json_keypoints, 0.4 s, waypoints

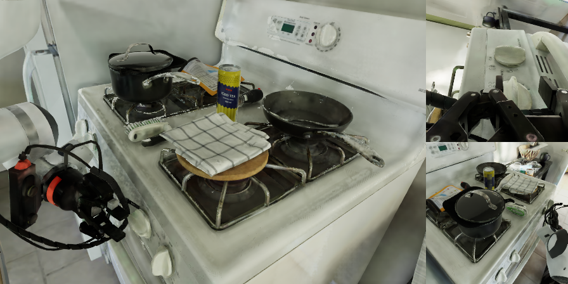R 321 -7 -54, 33 -94 -11, -23 3 -97, 47. Camera 228 -377 351, 54 65 -53, 79 -62 4
{"arm": {"points": [281.3, 105.1, -40.7, 329.1, -8.3, -21.3, 313.6, -6.1, -86.7]}}

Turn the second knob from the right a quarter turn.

{"arm": {"points": [255.0, 129.3, 30.0, 306.4, 15.2, 70.4, 282.1, 17.9, -34.4]}}
